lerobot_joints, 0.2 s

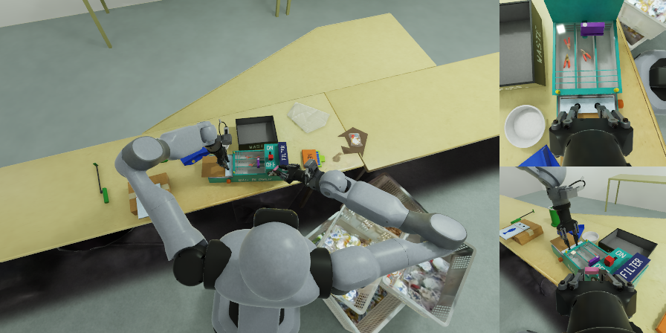R joints 19 21 -64 126 83 -27 1, 449 -42 199, 48 65 -58, 80 -60 -1, 30. L joints 127 54 -64 -84 -62 18 43, 527 196 67, 2 -24 -97, -100 -9 0, 40. Camera -95 41 1249, 46 3 -89, 6 -100 0
{"right_j1.pos": 19.0, "right_j2.pos": 21.3, "right_j3.pos": -63.6, "right_j4.pos": 125.9, "right_j5.pos": 83.1, "right_j6.pos": -27.4, "right_j7.pos": 1.5, "right_grip.pos": 33, "left_j1.pos": 126.7, "left_j2.pos": 54.2, "left_j3.pos": -64.0, "left_j4.pos": -83.7, "left_j5.pos": -61.6, "left_j6.pos": 17.9, "left_j7.pos": 42.7, "left_grip.pos": 44}

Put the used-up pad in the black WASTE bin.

{"right_j1.pos": 19.0, "right_j2.pos": 21.3, "right_j3.pos": -63.6, "right_j4.pos": 125.9, "right_j5.pos": 83.1, "right_j6.pos": -27.4, "right_j7.pos": 1.5, "right_grip.pos": 0, "left_j1.pos": 127.2, "left_j2.pos": 54.4, "left_j3.pos": -64.2, "left_j4.pos": -83.4, "left_j5.pos": -61.7, "left_j6.pos": 17.7, "left_j7.pos": 42.4, "left_grip.pos": 40}
